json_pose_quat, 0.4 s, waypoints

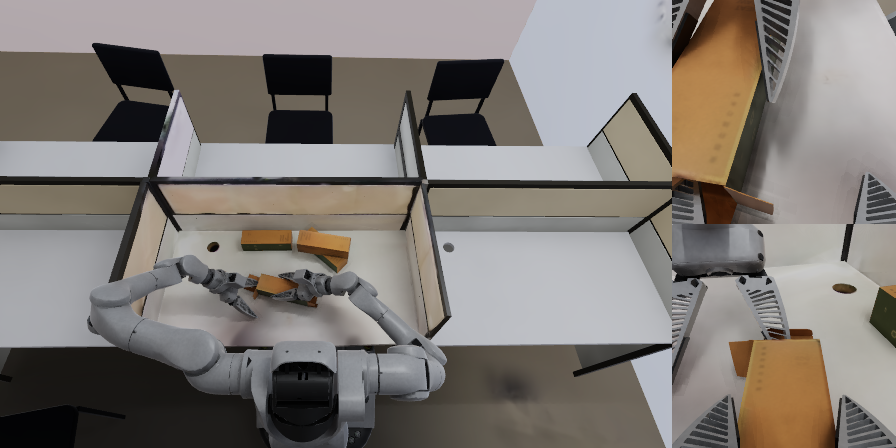R 407 143 58, 19 82 -54, 97 -23 0, 79. L 362 224 24, -5 -60 -80, -100 7 1, 119. Camera -151 -42 1434, 52 -2 -85, 0 -100 3
{"right": {"position": [0.407, 0.143, 0.058], "rotation": [0.298, -0.689, -0.544, -0.375], "gripper": 0.079}, "left": {"position": [0.362, 0.224, 0.024], "rotation": [0.236, 0.646, -0.694, 0.212], "gripper": 0.119}}

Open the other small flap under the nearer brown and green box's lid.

{"right": {"position": [0.408, 0.143, 0.058], "rotation": [0.297, -0.689, -0.544, -0.375], "gripper": 0.040}, "left": {"position": [0.378, 0.242, 0.025], "rotation": [0.233, 0.648, -0.693, 0.215], "gripper": 0.120}}
